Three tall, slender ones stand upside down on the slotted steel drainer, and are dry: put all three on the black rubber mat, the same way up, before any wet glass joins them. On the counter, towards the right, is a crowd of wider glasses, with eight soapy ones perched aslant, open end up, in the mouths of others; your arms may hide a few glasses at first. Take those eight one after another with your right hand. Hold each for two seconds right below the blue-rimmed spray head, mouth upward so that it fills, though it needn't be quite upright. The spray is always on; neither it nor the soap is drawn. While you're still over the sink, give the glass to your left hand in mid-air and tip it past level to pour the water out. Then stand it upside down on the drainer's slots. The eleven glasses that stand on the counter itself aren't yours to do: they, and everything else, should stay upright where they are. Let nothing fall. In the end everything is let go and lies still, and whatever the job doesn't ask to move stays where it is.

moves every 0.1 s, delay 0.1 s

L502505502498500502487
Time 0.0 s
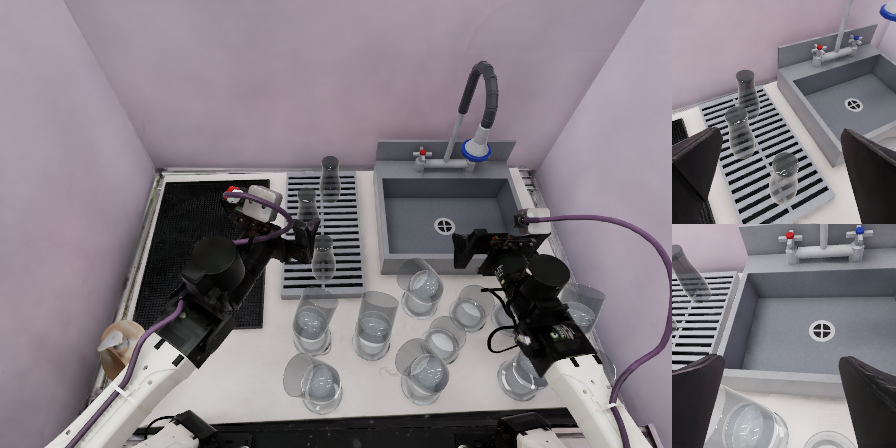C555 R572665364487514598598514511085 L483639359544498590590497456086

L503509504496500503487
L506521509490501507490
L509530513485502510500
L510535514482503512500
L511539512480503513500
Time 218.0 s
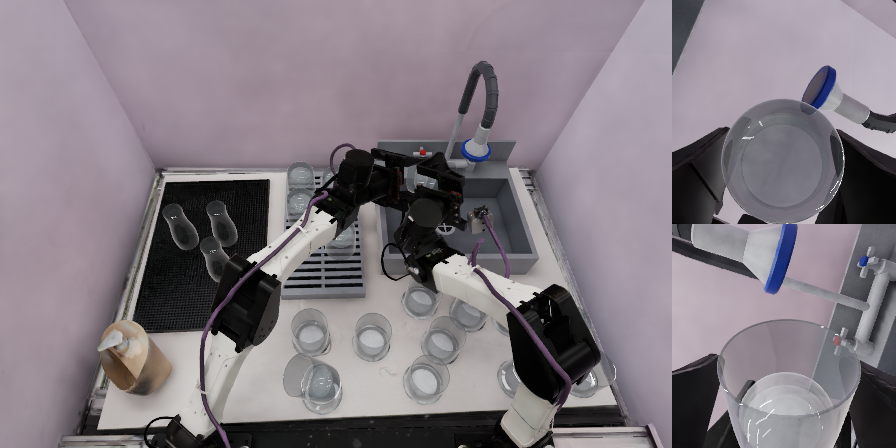C555 R561662400564496577527595483086 L551668404579524556492412548070

L500498500
L500498500
L501498500
L501498500
L500498500
hold
L500498500
L501498500
R498503496 L501498500
R496506493499500499500 L500498500
R490509480498500498500 L500498500
R483511467497500498500 L500498500
R484512467497500498500 L500498501
R485508465496499496500 L499495501
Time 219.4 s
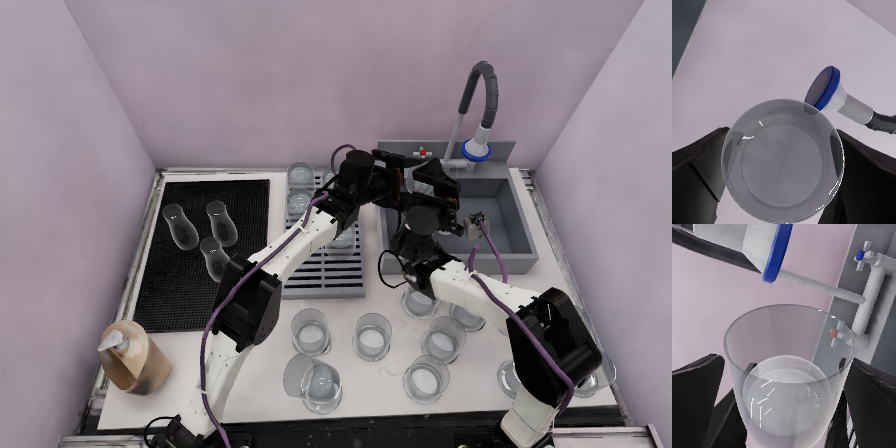C555 R558663396563496578528594483086 L552669404580524555493413548070

R487507466495498494500 L498494501
R485506471492493489500 L498494501
R481503477491488486500 L499494501
R481502485490484482500 L499495500
R479506489488481479500 L499495500
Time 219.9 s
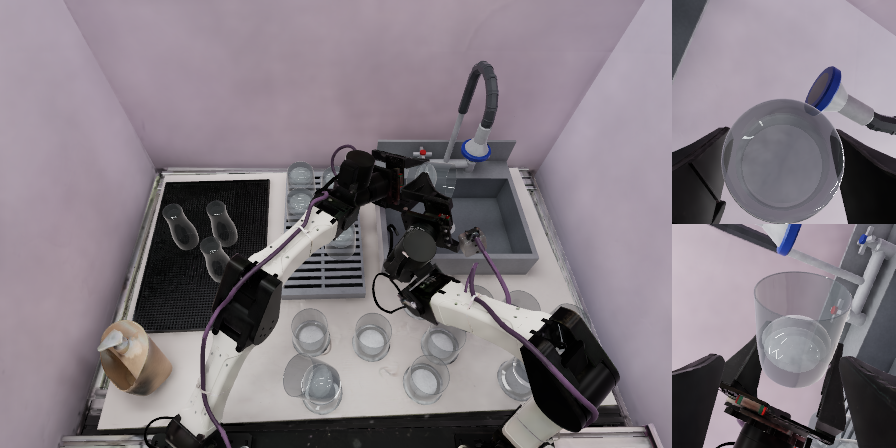C555 R551660385556494582534593484086 L552669404580524555493413549070

R474511490487478476500 L499495500
R470516490486477474500 L499495500
R469519488487476473500 L499495500503499501490
R468521487487476473500 L499495500505499502490
R469522484488476473500 L500495500510499507490
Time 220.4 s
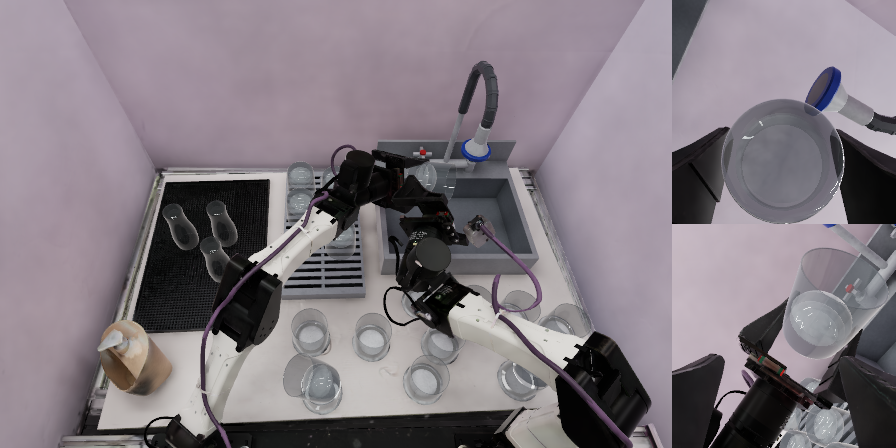C555 R545655381535491593555583488086 L551669404580524555493413548070

R469522483489476473500 L500495500515499511490
R470524480490475474500 L500494499520499516490
R470525478491475474500 L501492498522499518490
R471527476492475474500 L501490497523500520490
R471527474493475474500 L500487497523500521490
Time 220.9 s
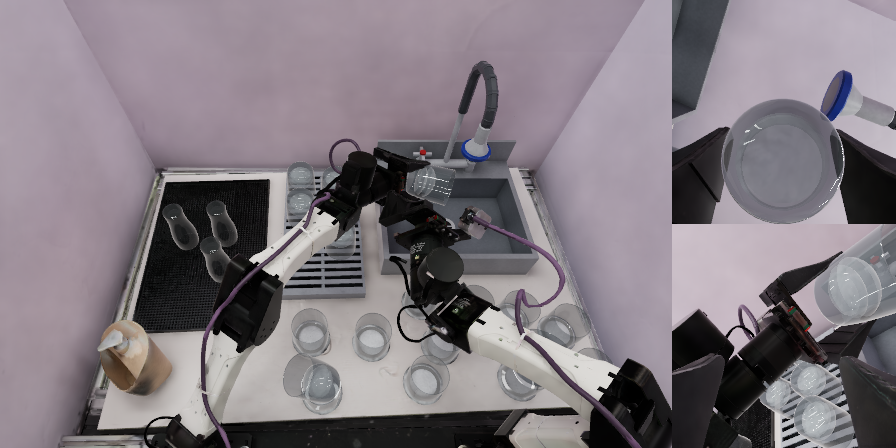C555 R537654374507492599574567500086 L551672405576526560505406534070

R473529472494475474500 L497485498523500521490
R473529470495475474500 L495486499523499522490
R475530468496475475500 L494488499522499523490
R475530467497474475500 L493487499522499523490
R477532465498474476500 L492483498522500523490
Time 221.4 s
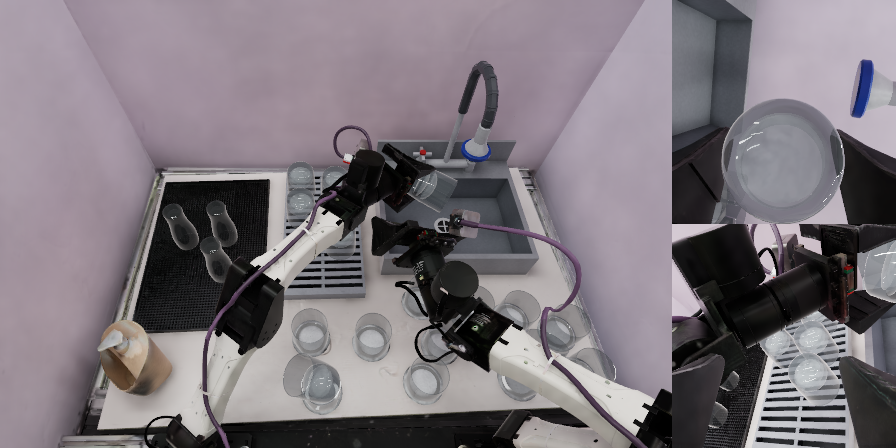C555 R530656364477496597584549522086 L552673405570528566529405510070

R478532464498474476500 L491482498522500523490
R479533462499474477500 L489481498521500524490
R480533461500474477500 L488478498521500524490
R481535459501473478500 L477475498521500524490
R482536458502473478500 L466475499520500524490
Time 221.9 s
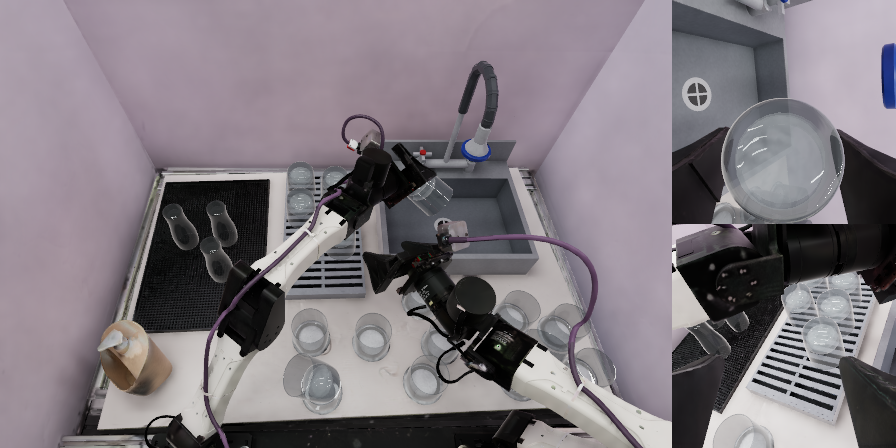C555 R524658351450501587583530548086 L550673406563531571553416490070

R485535461502475481500 L454475498518499523490
R487534464502478483500 L447475497515499521490
R488533467501480484500 L441476500514498519490
R489532468502480485500 L438480502514498519490
R490531468502480486500 L438486500513498519490
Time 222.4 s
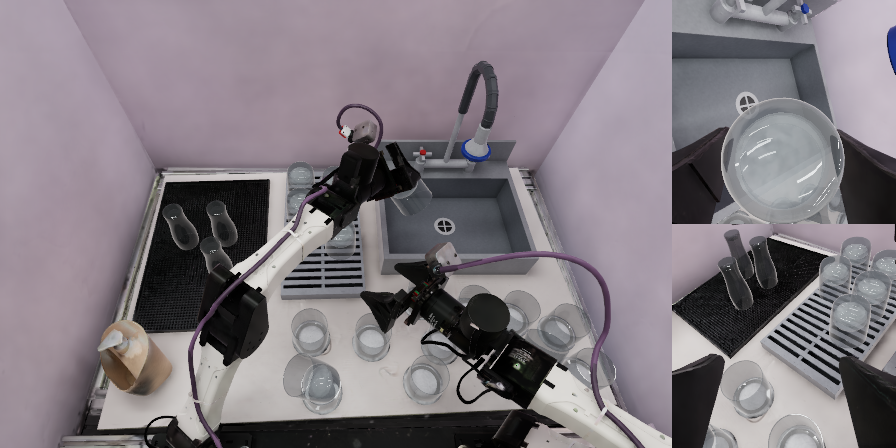C555 R521662337429506571571515569086 L537669404557533575571434475070

R492531469502481487500 L444489497513499519490
R491531470502482487500 L448488494513500518490
R489531472501483487500 L450486493513501517490
R488533473501483487500 L448485492513501516490
R491531481499487489500 L461484496511501512490
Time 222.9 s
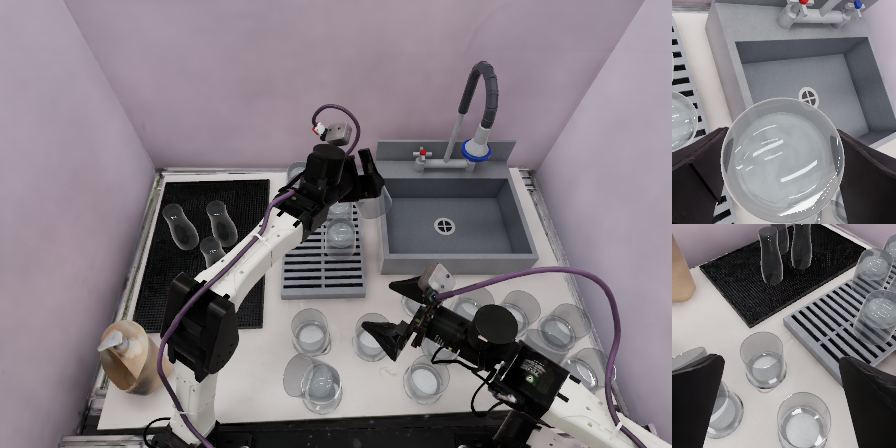C555 R519665327417510555556504583086 L517670402549537579584454470070

R487532483498488489500 L461487493510500511490
R483533483498488488500 L462490491509501511490
R478534481497487487500 L456498485508501514490
R482530486498490489500 L463495489507500511490
R481526487498490489500 L462494489508500511490
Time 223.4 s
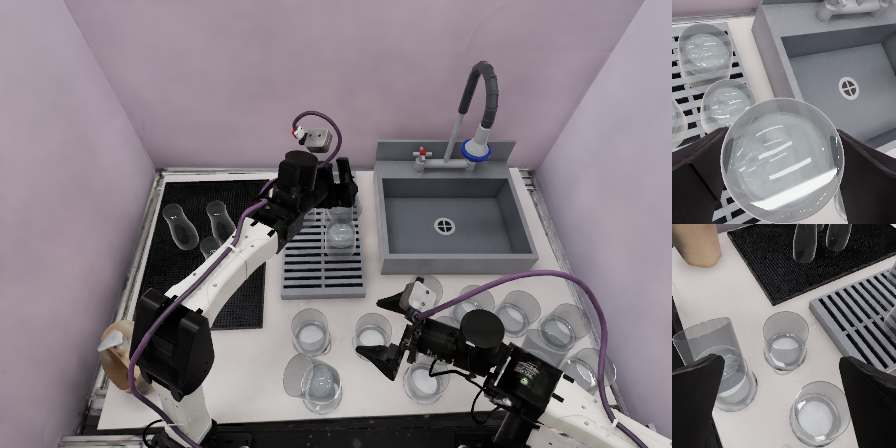C555 R514672319411520542543500590086 L502670398543538582589469467070

R480521485499489490500 L463496487508501511490
R475520481499487489500 L458503483507501513490
R480517486500489491500 L466501488505500510490
R481519483500489491500 L471507491506501511490
R480521481500487490500 L476516491505501513490
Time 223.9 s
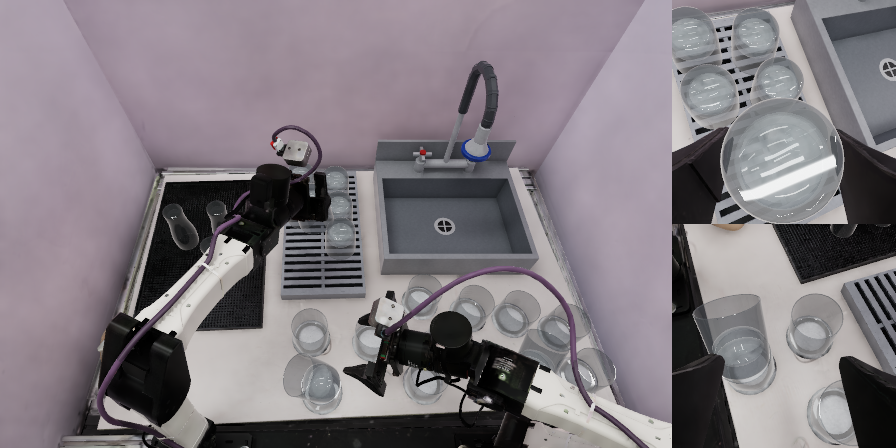C555 R507680313410531530531498595086 L489672393538539584593482467070

R477521477500486490500 L476526488504502514490
R476523481500487490500 L478530493503501513490
R480522485501490492500 L482525501504500510490
R482519489501492494500 L487518506505499508490
R484516492501493496500 L491514507505499506490
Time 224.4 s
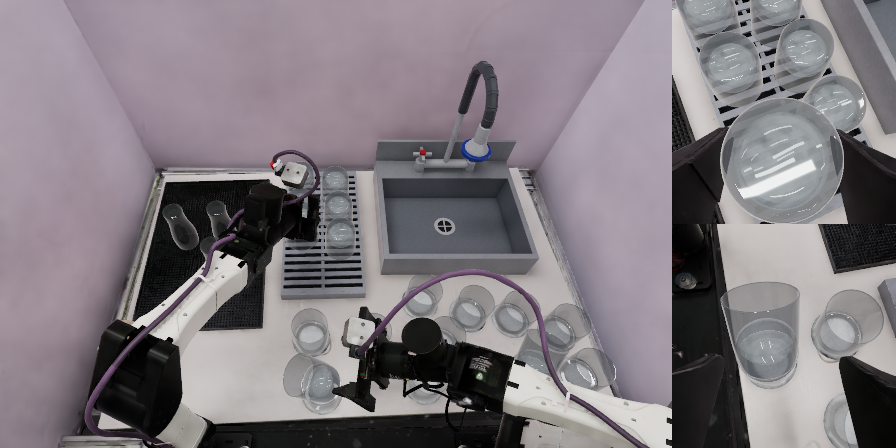C555 R501687306410541517517496598086 L483683389535543583593494464070

R485512494501495497500 L492513507504499505490
R486508496501495498500 L492514506503499505490
R486505497502496500500 L493516506501499504490
R486504499502497501500 L493517506501499503490
R485505499502498501500 L494518507500499503490
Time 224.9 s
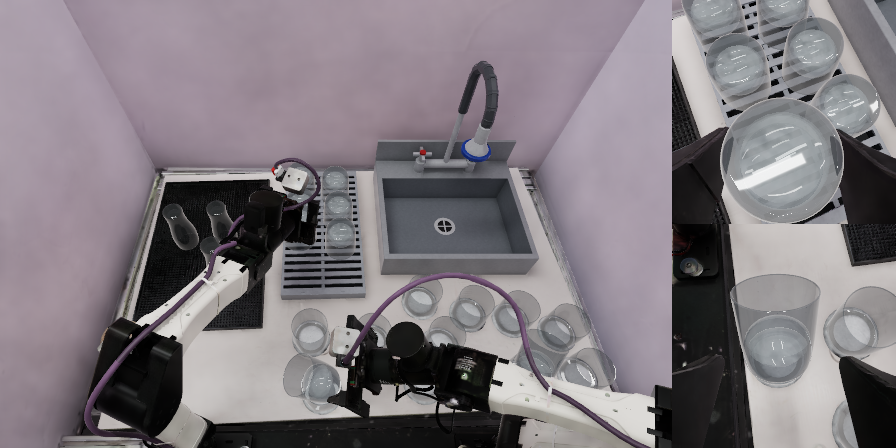C555 R498691304412546513512496599086 L482685390534540585593498463070

R485506500502498501500 L494521507499499503490
R485507501 L494522507498499503490
R487504503 L493520506498499503490
R489501503502499502500 L493518505498499503490
R491500502 L494515504499499503490
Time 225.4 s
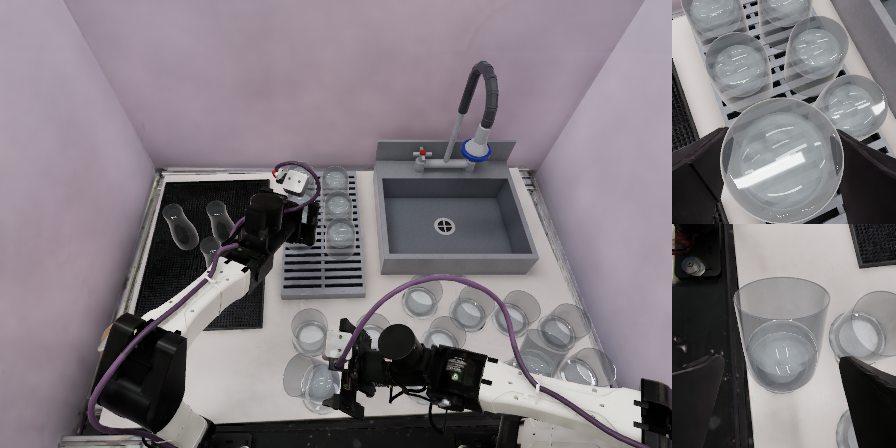C555 R496693303412546511511497599086 L482688391534539585593498464070

R492500502 L495514504499499503490
R492500502 L495514503498499503490
R492500502 L495514503498499503490
R493501502 L495513502498499503490
R495499501 L495509501
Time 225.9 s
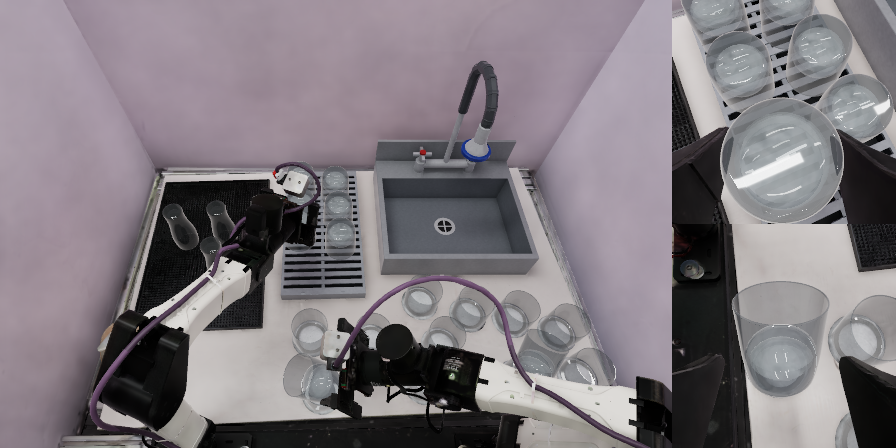C555 R494694304412546511510496599086 L482689391534540585593499464070

R497497501 L496504501
R499497500
hold
hold
hold
